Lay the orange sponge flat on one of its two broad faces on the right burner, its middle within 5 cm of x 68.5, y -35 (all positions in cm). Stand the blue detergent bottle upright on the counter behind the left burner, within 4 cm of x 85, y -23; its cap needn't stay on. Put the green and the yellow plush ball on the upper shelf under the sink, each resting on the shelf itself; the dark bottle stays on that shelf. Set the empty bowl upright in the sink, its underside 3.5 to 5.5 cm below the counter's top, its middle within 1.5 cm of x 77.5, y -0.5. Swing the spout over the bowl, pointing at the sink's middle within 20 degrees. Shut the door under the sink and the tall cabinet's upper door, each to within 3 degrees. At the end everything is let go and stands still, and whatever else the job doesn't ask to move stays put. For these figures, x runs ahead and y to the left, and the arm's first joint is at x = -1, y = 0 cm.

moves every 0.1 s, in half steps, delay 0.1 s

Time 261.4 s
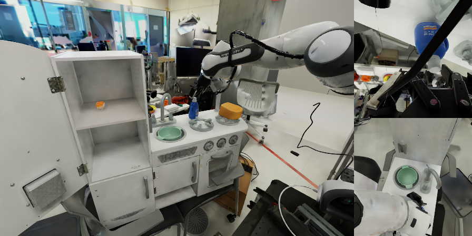C526 R523584480461586531438500422053e600517352

R503496497
R503496497
R503498497
hold
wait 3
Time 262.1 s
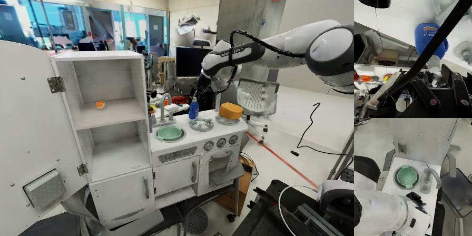C526 R523584479461587531438500422053e600517352

hold
hold
R507472494
R514444486
R487420478506510507479
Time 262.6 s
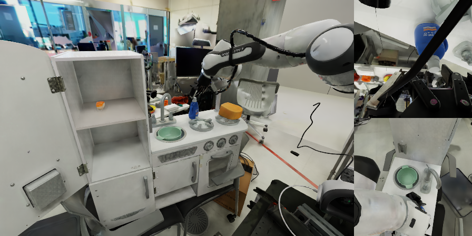C526 R524582479461587531438500422053e601514351

R455408467512522513479
R424426464514526514463
R408450462514526514473
R407472470513526511483
